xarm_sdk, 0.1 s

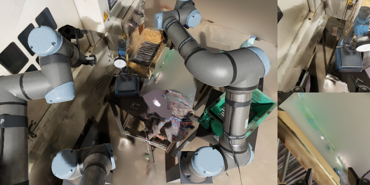R 714 -214 191, -10 17 -98, -85 -53 0, 62. L 372 215 431, 49 0 -87, 2 -100 1, 63. Camera -106 -22 996, 50 1 -86, -1 -100 -2
right.set_servo_cartesian([714.4, -214.2, 191.0, -179.9, 11.2, -58.0])
right.set_gripper_position(597)
left.set_servo_cartesian([372.0, 215.2, 430.9, 179.7, -29.1, 1.1])
left.set_gripper_position(616)

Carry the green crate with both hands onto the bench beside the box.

right.set_servo_cartesian([650.2, -306.5, 187.0, -180.0, 6.4, -42.6])
right.set_gripper_position(591)
left.set_servo_cartesian([356.7, 138.2, 399.2, 180.0, -24.5, 5.4])
left.set_gripper_position(598)
